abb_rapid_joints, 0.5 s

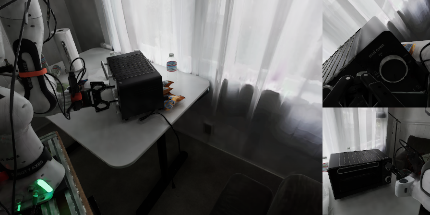R joints 30 21 28 -162 -109 85 41, 373 165 159, 96 -24 -11, -25 -69 -67, 64. Camera 149 -568 646, 42 66 -62, 81 -58 -7
MoveAbsJ [29.7,21.0,28.5,-162.3,-109.0,85.2,40.9], vmax, fine, tool0;
g_MoveTo 63.5;

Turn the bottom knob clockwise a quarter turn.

MoveAbsJ [34.4,28.2,26.2,-159.4,-107.1,82.2,-0.4], vmax, fine, tool0;
g_MoveTo 63.7;
